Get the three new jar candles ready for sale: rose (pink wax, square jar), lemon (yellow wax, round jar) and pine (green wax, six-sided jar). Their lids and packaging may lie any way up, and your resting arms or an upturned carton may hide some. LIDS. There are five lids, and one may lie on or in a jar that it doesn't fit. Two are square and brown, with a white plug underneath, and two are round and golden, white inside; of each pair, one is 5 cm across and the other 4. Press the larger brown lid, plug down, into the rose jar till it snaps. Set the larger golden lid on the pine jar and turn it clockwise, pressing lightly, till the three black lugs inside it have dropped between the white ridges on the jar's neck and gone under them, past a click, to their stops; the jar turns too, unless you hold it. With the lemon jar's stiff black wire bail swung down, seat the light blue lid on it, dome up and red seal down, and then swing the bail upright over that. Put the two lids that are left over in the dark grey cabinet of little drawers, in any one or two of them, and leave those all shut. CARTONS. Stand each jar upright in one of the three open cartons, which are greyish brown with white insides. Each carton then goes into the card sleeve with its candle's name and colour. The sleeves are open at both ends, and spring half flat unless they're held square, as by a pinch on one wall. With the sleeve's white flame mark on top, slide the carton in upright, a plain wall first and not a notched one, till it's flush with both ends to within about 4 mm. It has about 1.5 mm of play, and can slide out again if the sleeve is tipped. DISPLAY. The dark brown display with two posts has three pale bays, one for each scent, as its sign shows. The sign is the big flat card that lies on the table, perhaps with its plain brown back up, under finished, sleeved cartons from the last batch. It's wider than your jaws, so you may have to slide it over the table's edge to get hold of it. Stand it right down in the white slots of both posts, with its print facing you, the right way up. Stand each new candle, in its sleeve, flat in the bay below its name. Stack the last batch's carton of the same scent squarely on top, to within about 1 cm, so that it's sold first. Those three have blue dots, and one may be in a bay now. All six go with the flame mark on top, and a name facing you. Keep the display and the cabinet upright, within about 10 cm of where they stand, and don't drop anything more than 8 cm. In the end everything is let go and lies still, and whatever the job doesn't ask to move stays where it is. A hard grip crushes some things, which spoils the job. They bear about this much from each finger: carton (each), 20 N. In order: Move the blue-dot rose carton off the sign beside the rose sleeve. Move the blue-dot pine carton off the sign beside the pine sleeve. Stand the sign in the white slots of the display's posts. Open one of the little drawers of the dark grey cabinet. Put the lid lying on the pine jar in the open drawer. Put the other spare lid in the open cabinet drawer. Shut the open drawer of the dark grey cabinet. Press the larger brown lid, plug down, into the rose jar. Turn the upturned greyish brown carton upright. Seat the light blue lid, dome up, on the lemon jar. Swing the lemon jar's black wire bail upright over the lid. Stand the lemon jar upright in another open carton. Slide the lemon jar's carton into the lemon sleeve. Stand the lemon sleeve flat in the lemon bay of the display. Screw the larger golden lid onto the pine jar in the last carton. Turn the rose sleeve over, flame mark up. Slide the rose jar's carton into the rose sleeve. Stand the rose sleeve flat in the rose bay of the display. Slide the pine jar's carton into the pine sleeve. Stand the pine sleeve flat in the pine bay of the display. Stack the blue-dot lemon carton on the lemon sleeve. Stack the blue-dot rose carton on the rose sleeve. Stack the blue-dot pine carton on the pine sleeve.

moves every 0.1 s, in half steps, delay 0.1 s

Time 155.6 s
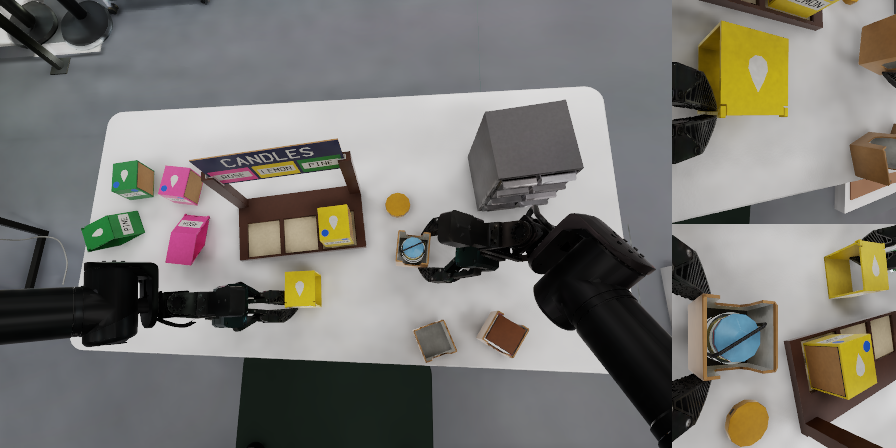C574 R510703283437578508513501599062e567606208 L447712257567575502503499400003e349598238

R446426421502492502500
R431444424502490502500
R407468428500488504500
R395482431500486502500
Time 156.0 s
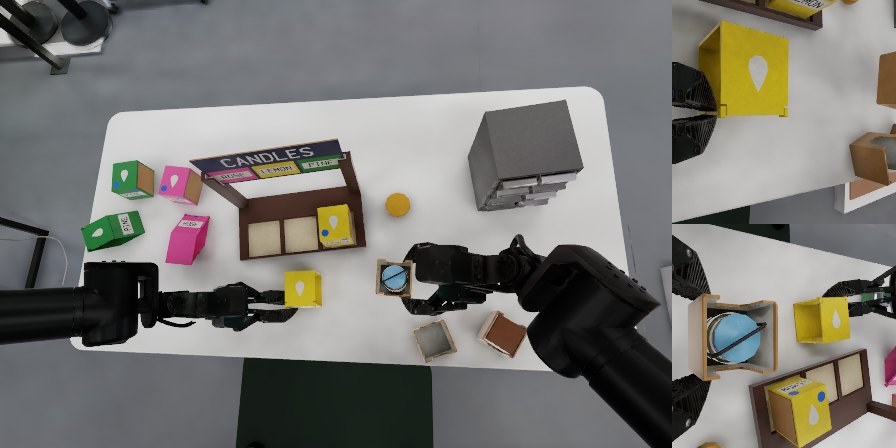C574 R499692268437578505508500600062e574599198 L447712257567575502503500400003e349598238

R399504449500486502500
R404516467500486504500e481532532
R432550504500490502500e468550547
R447572537500494502500
